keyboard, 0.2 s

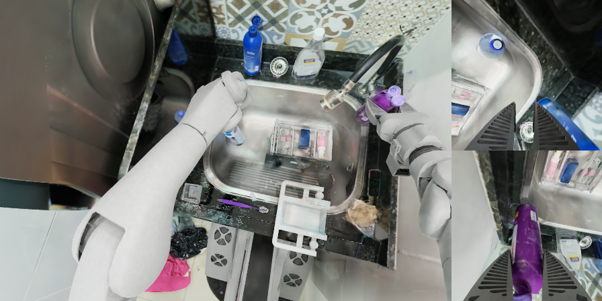R 367 633 293, 12 61 78, -99 11 6, 62. L -20 722 409, 13 85 51, -44 -41 80, 35. Camera 1027, -11 96 26, 99 11 0

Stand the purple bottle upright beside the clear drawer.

R> a11 r9 s24 i2 q3 l2 x41
